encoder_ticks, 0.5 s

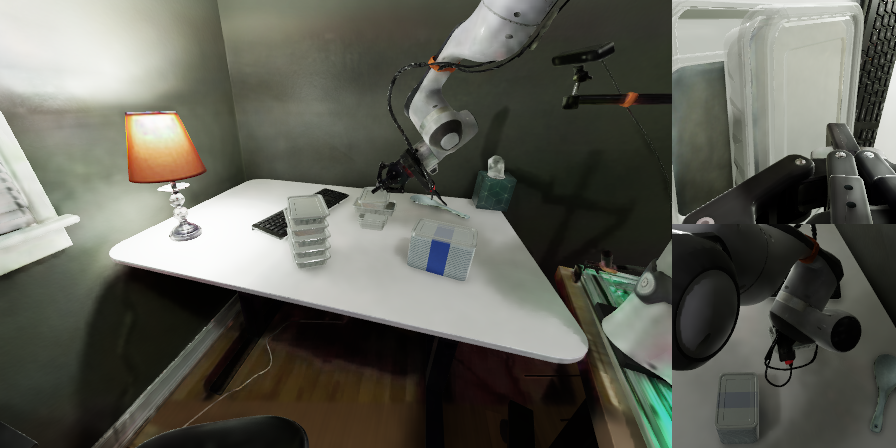R joints -12 30 -21 -116 100 139 -40, 613 -291 121, 72 19 -67, 65 17 74, 0. Camera 323 506 414, 43 -78 -45, -87 -48 0
1909,2387,1807,723,3191,3635,1595,0

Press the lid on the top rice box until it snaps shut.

1906,2402,1810,729,3206,3633,1580,0
